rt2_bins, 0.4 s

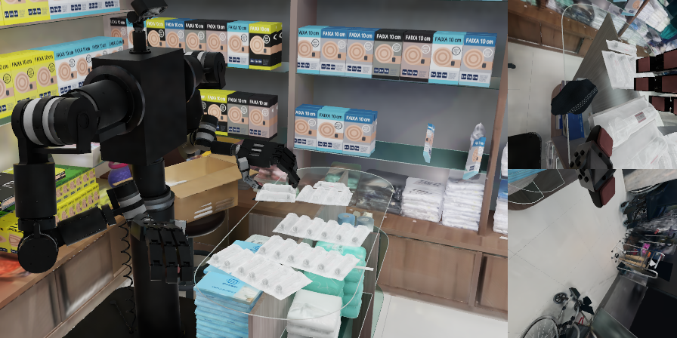R 357 -491 108, 94 -3 -35, -2 -100 3, 117, tips -37 84 167, 68 210 227, 66 238 202, 64 257 170. L 369 272 88, 50 -55 -67, -70 -71 6, 83, tips -33 -94 158, 15 -193 196, -13 -203 163, -13 -221 132. Camera 995 -1610 873, -32 88 -34, 94 35 0

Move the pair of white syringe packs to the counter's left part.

0 128 128 128 128 128 128 0 128 128 128 128 128 128 128 128 128 128 128 128 146 195 129 129 118 156 84 128 128 128 128 128 128 128 128 128 128 128 128
